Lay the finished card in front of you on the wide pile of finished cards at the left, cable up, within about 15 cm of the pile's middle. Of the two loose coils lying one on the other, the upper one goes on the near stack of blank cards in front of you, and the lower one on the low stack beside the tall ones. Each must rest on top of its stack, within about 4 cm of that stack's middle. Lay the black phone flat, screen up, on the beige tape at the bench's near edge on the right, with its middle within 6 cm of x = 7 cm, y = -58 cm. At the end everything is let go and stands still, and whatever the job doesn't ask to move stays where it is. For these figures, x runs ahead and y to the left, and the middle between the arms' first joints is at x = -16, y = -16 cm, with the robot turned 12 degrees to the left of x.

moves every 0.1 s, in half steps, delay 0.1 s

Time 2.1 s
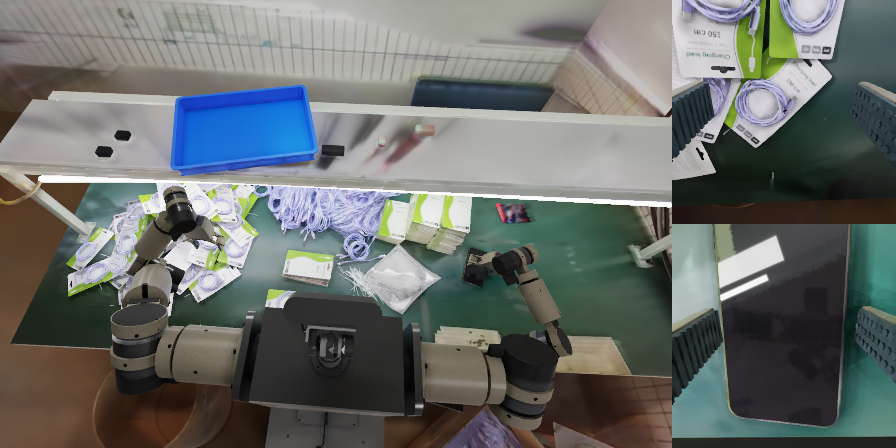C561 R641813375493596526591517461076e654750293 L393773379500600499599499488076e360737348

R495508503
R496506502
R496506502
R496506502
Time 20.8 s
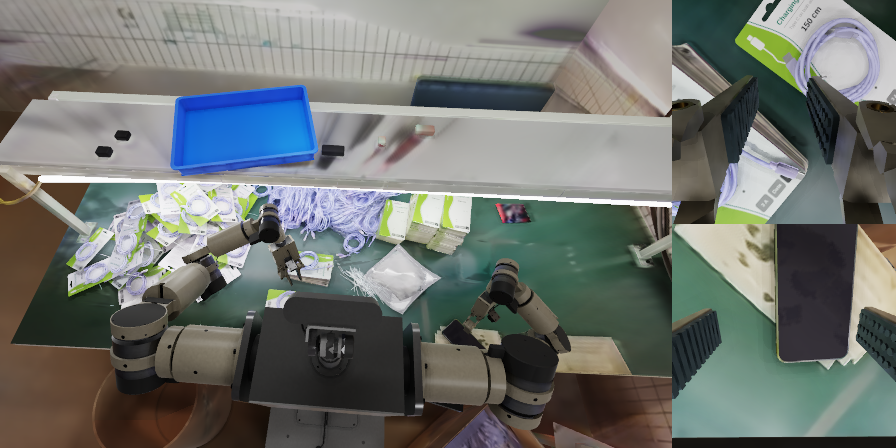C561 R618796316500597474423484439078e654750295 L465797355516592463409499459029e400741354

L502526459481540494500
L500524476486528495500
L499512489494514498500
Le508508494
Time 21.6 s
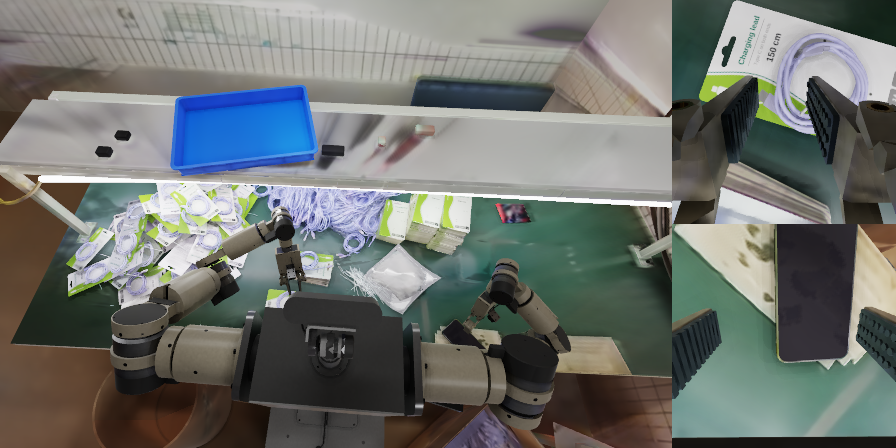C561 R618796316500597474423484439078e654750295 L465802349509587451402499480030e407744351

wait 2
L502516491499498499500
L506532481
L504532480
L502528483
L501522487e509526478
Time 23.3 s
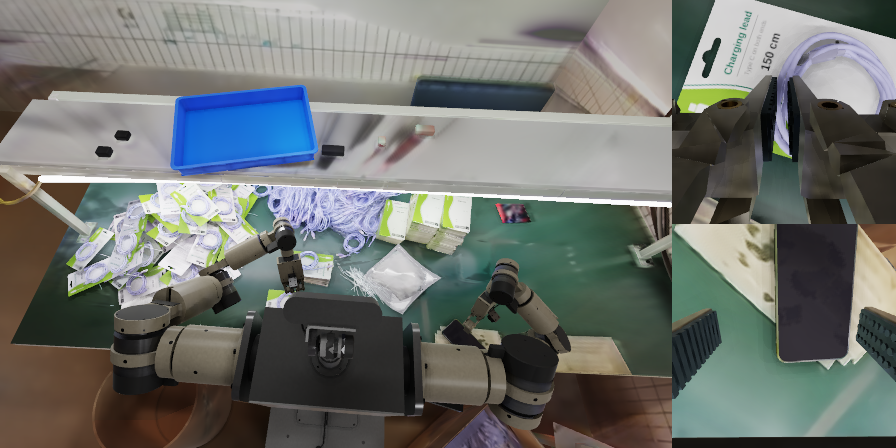C561 R618796316500597474423484439078e654750295 L466809344510586450402500480006e408750346

L495458503
L490448496
L488450495
L491454495
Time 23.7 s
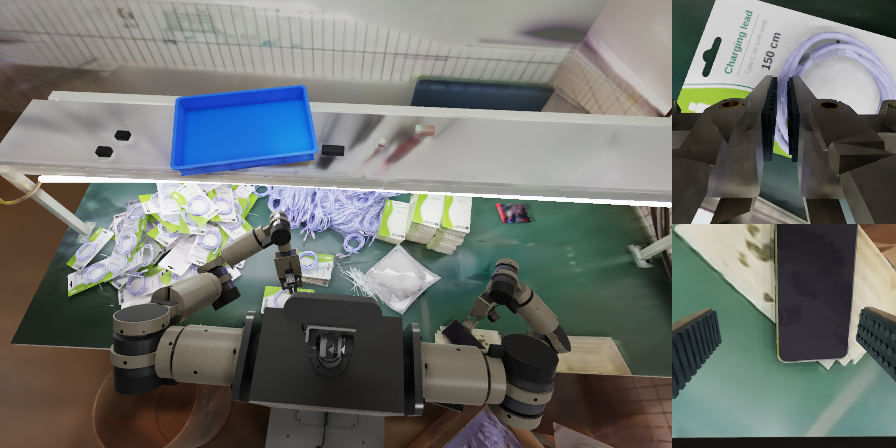C561 R618796316500597474423484439078e654750295 L464798344510586450402500480006e407748348

L496476499
hold
hold
hold
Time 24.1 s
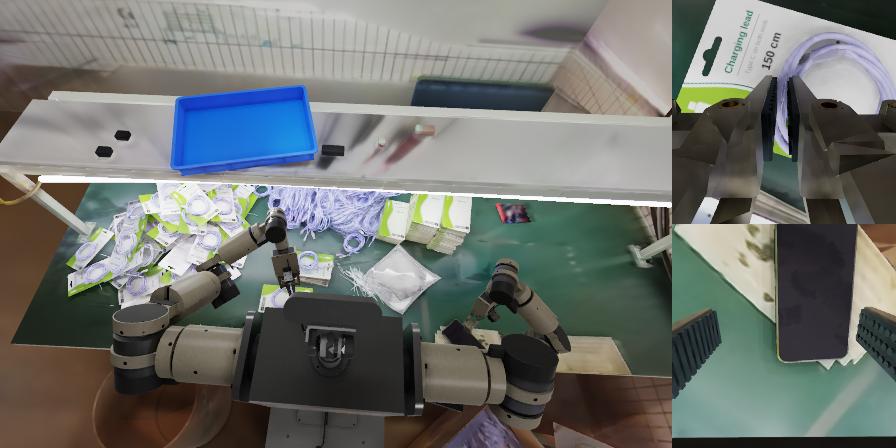C561 R618796316500597474423484439078e654750295 L464795344510586451402500480006e406747349

L497494516501482501495
L493488529503464503495
L488484543504448504495
L485482556506434505495
L481480558506432505495
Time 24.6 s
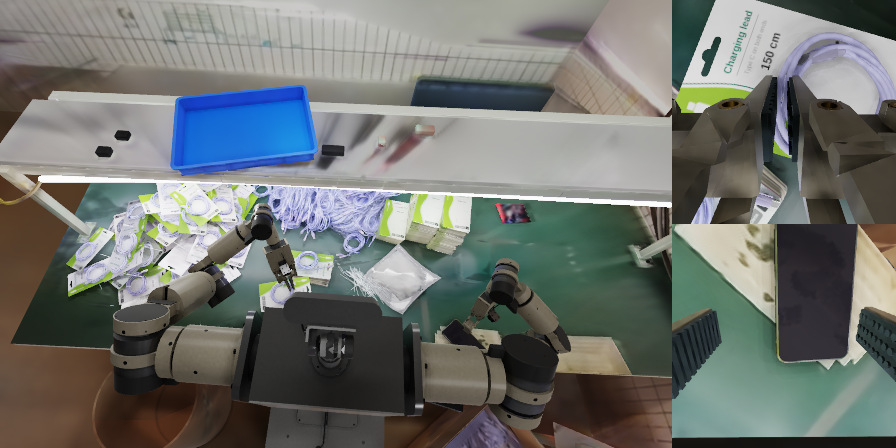C561 R618796316500597474423484439078e654750295 L462792353526589461418499443006e398750348

L478480555506432505495
L475482552506430505495
L472484550507432504495
L448478561503438503495
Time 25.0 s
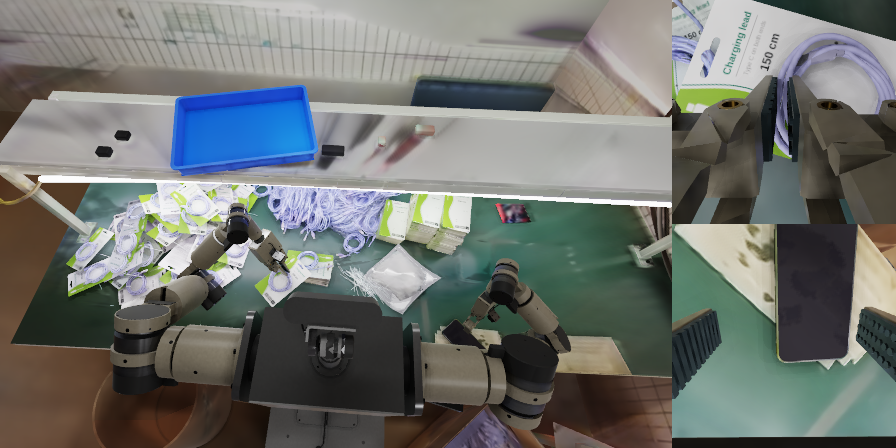C561 R618796316500597474423484439078e654750295 L456787366538591484460500408006e389753345

L428472572500444500495
L412474572501448499495
L399476568500448500495
L395478564500448500495
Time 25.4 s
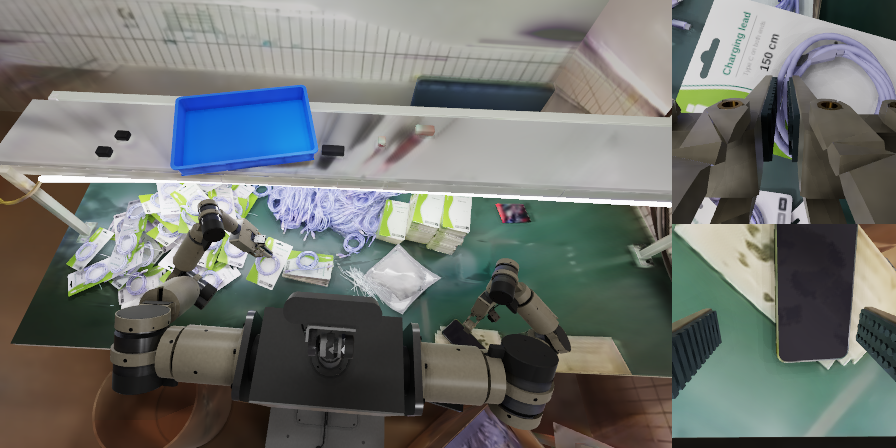C561 R618796316500597474423484439078e654750295 L440782379541591499497500400006e380753344

L393478563500450500495e440486492
L392478559500450500495e442484494
L389478556501448501495
L390480549503450500495
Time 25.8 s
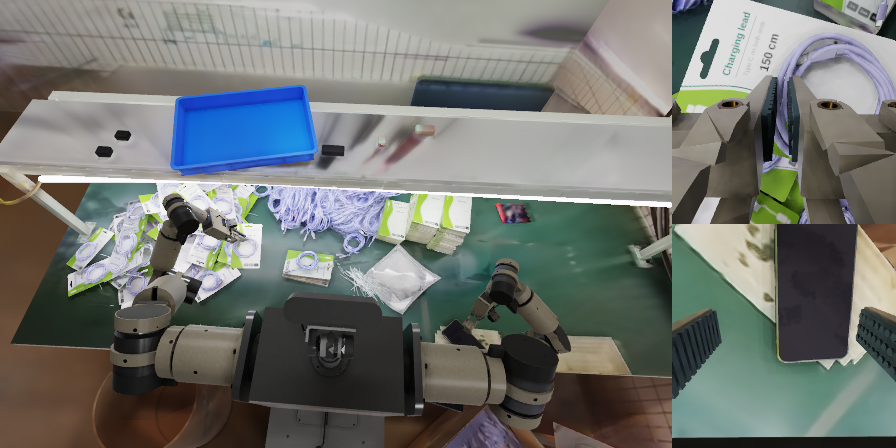C561 R618796316500597474423484439078e654750295 L416777393538591515536500407006e368751341

L391482542504454496495
L389486535505456494495
L387486531507456495495
L387486528507454495495
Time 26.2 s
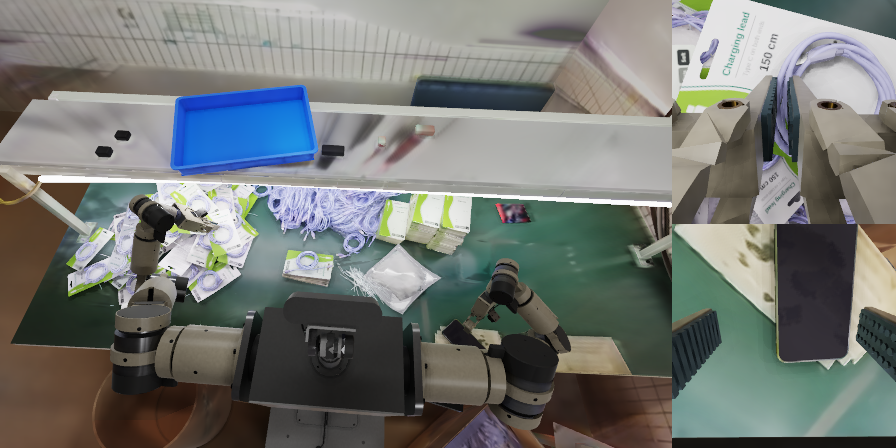C561 R618796316500597474423484439078e654750295 L388773403531589534570502429006e358751336

L387488525507456495495
L387488522508456494495
L387488522508456494495
L392490525507458495495
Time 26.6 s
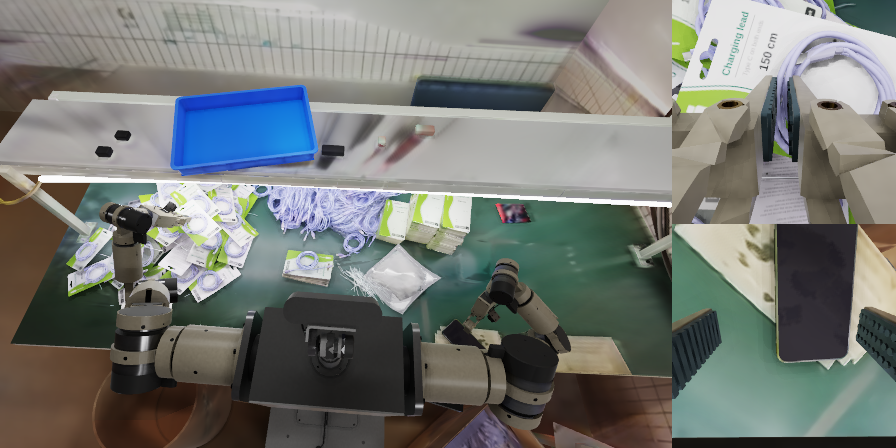C561 R618796316500597474423484439078e654750295 L365770408523585547589502454006e353751331

L397490526505458494495
L419496527507468495495
L441500530507480498495
L448506534504484498495
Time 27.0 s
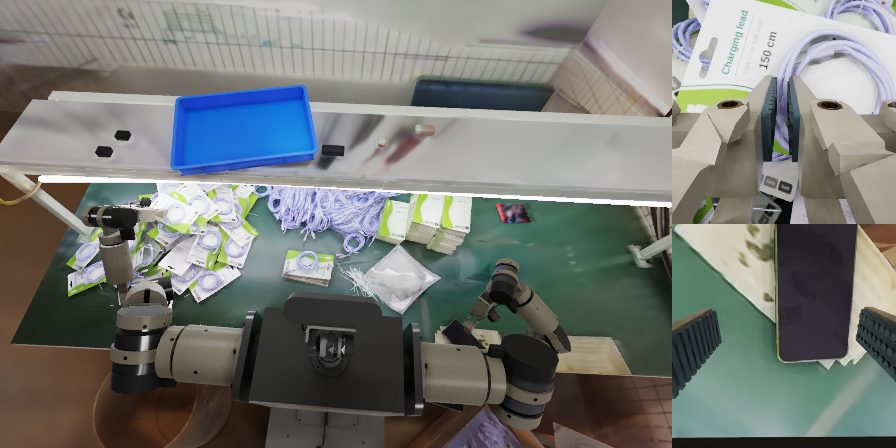C561 R618796316500597474423484439078e654750295 L345768415511582556598500480006e350750330

L451506540504484498495
L464510535503488500495
L475514528503490500495
L486520519
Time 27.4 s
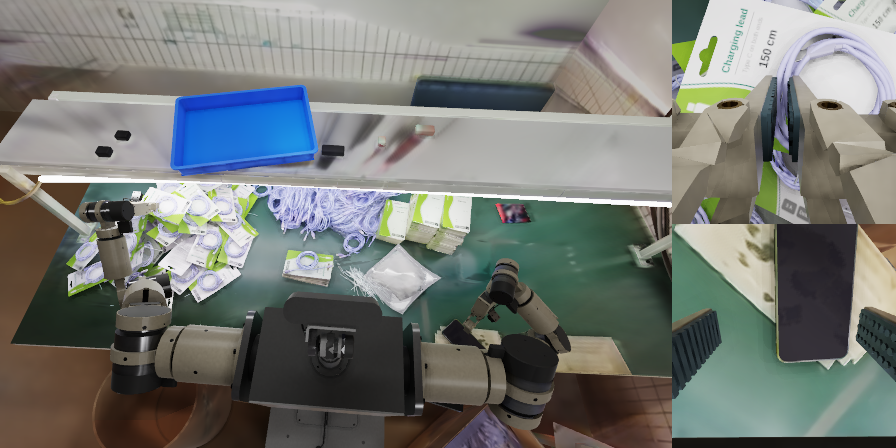C561 R618796316500597474423484439078e654750295 L335770423506580560600500491006e350748331

L495524512
L498514506
hold
hold
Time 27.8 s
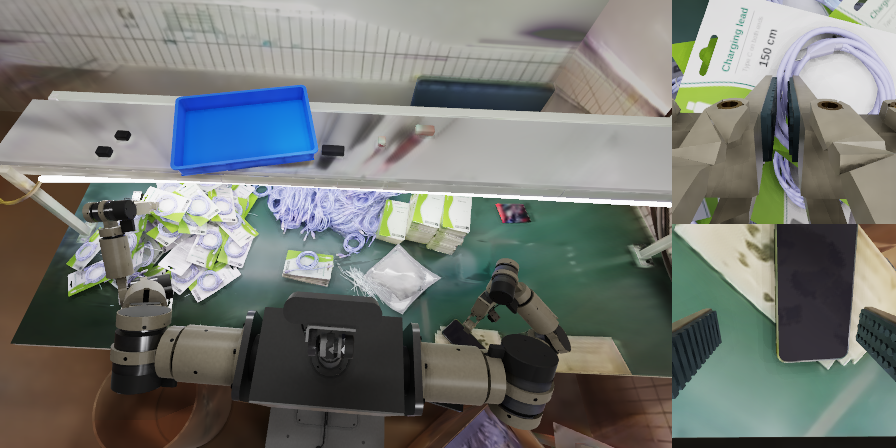C561 R618796316500597474423484439078e654750295 L334774425505580560600500492006e350749331

hold
hold
L500500500500500500525
L500500500500500500525
L500500500500500500518
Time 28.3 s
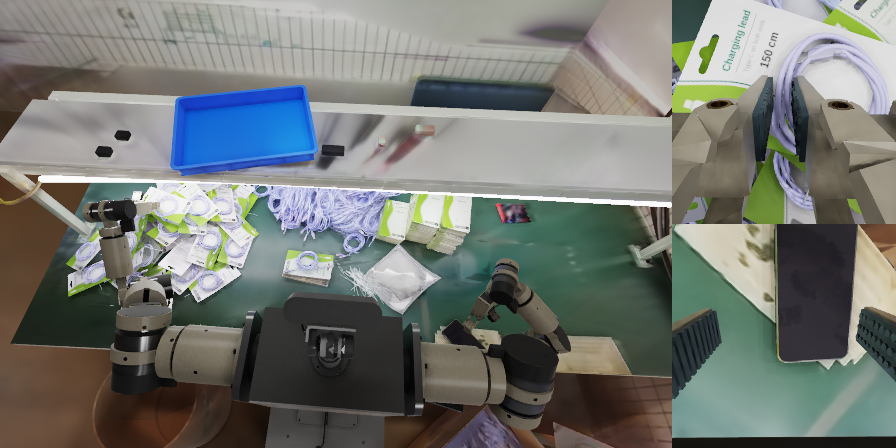C561 R618796316500597474423484439078e654750295 L334774425505580560600500492027e350749331

hold
hold
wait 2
L501486490
L502474480
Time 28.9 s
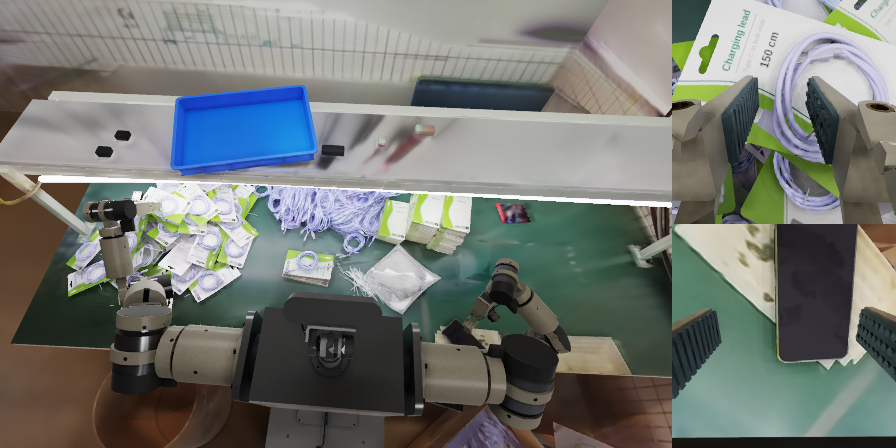C561 R618796316500597474423484439078e654750295 L334772424505580560600500492029e350749330

L499468475
L496468472
L494464462
L490460451
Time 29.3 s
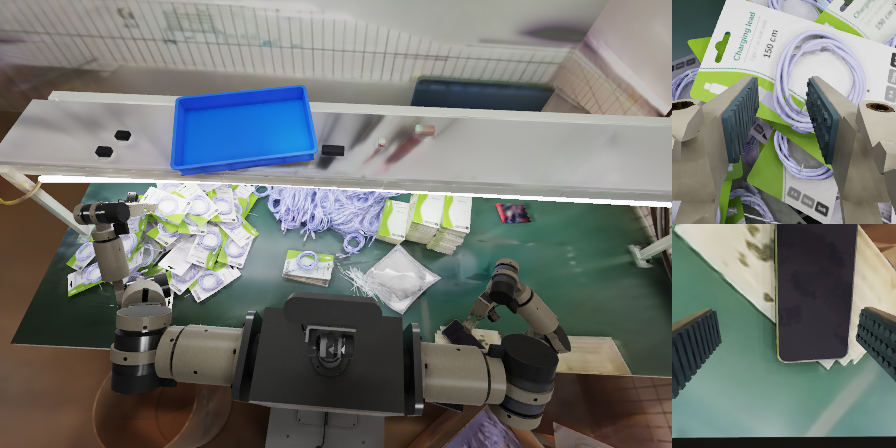C561 R618796316500597474423484439078e654750295 L334765417505580560600500492029e348748329

L491470459
L494478471
L496488486
L499496499
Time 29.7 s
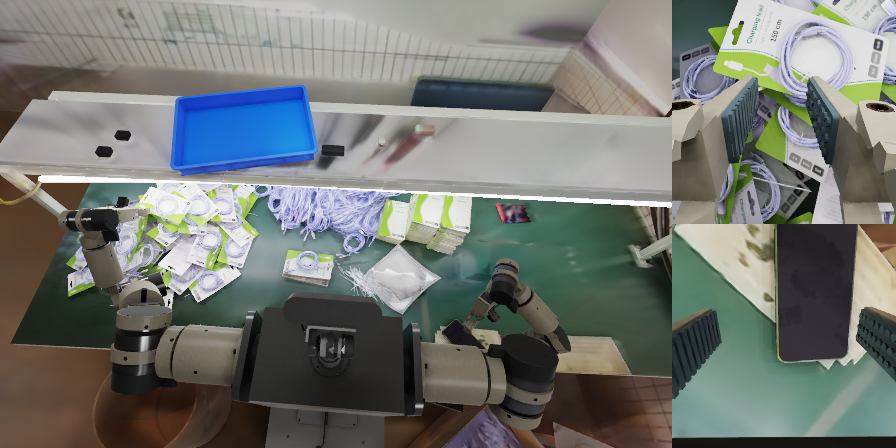C561 R618796316500597474423484439078e653750296 L332760410505580560600500492029e346747328

hold
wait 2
R483494517504484498507
R467488535508466500500
R449482554511448502505e470474570
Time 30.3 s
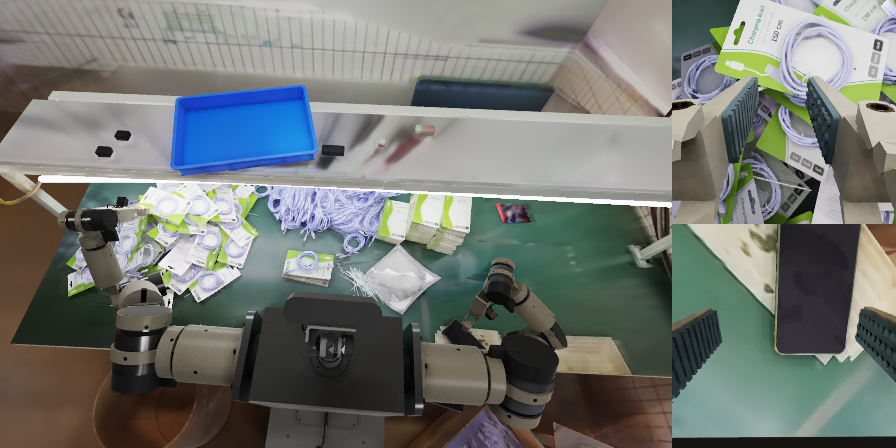C561 R615795320504597477431486429076e650748302 L332760410505580560600500492029e346747328

R437476565513434501500e461466583
R435476568513432501504
R430478569514432502500
R427480567514430502504
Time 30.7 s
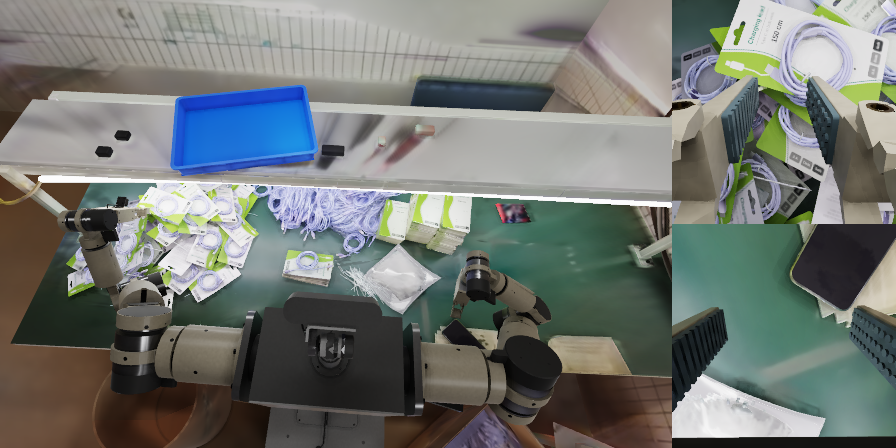C561 R602790333510599490471493405071e641744316 L332760410505580560600500492029e346747328

R424482564514430502500
R421484561512432495490
R419488561509432487495
R414492560509430487493e407492538
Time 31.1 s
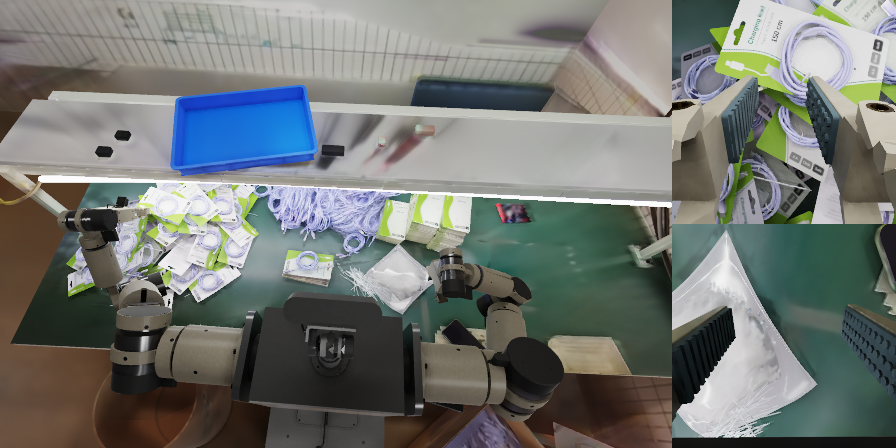C561 R585787347514599506525502403063e627739328 L332760410505580560600500492029e346747328

R414494557508430488500e411502525
R411498552508432488493
R411498555509432487495
R411500555509432487493e433492510
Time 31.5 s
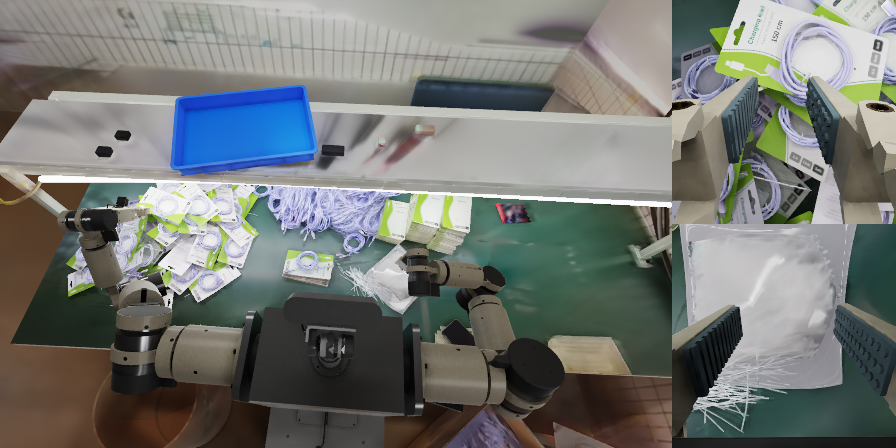C561 R562786362516596523577502437055e608735334 L332760410505580560600500492029e346747328

R412504553511432488495e438504501
R407512551514448491493
R408514555521464492495
R407520554522470493493e434520484
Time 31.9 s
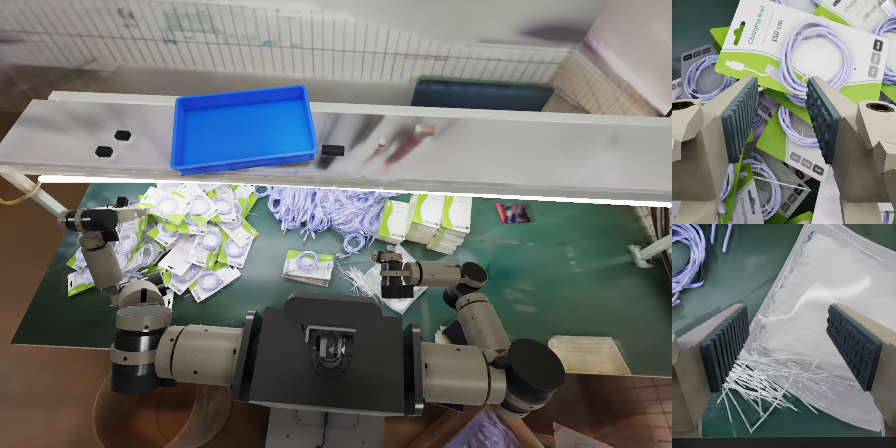C561 R542788375510591540597501474047e594734335 L332760410505580560600500492029e346747328

R405524555524472494495e433532476
R402530550522472496493
R407530551524474494495
R428534548520480496495e454526473
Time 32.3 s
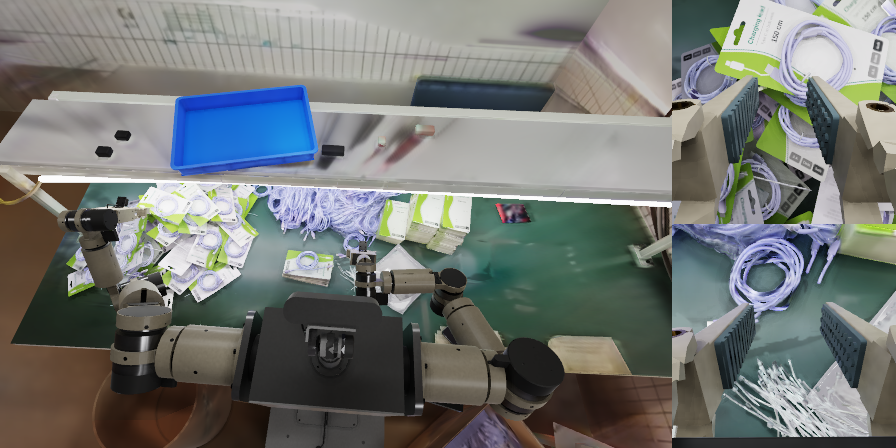C561 R520794387503581558600500495040e582738331 L332760410505580560600500492029e346747328

R449538546514484496500e466534469
R474540536506492500500
R493538529
R500520516
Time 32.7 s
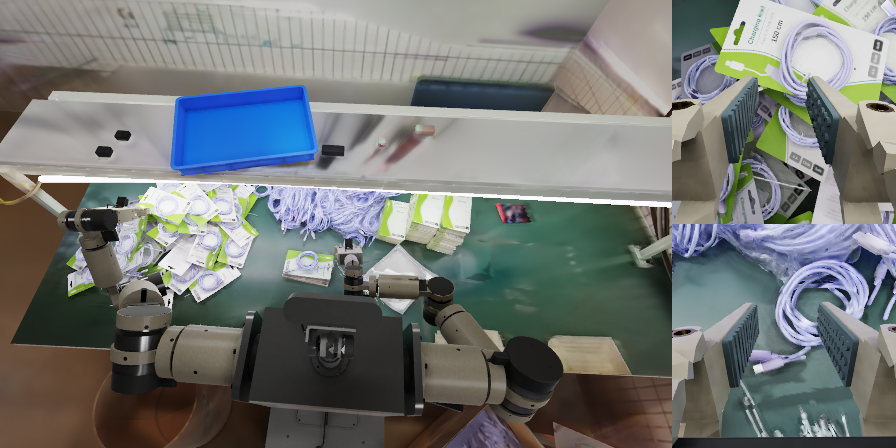C561 R513802396499577563600500502038e576741327 L332760410505580560600500492029e346747328

R500504503
hold
hold
hold
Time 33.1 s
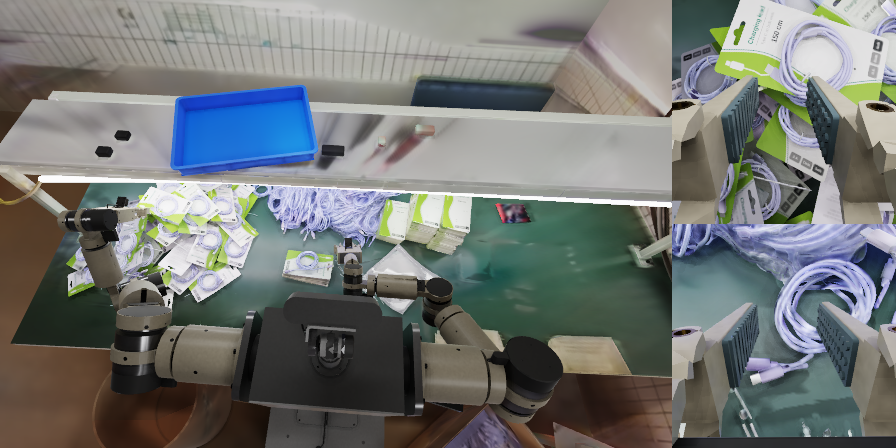C561 R513802397499577563600500502038e575741327 L332760410505580560600500492029e346747328

R501510514
R500518527
R500520527
R501522525
R501522520
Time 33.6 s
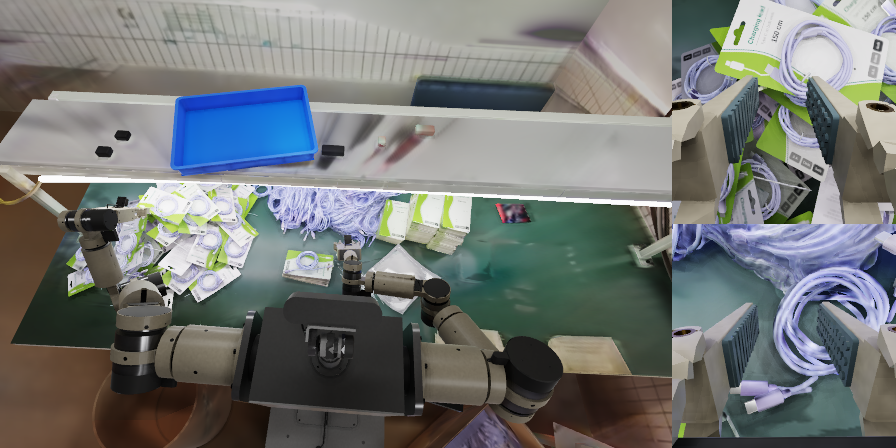C561 R513807403499577563600500502038e573741326 L332760410505580560600500492029e346747328

R500518516e482510484
R501514511e484508485
R500514506
R500506506500500500463
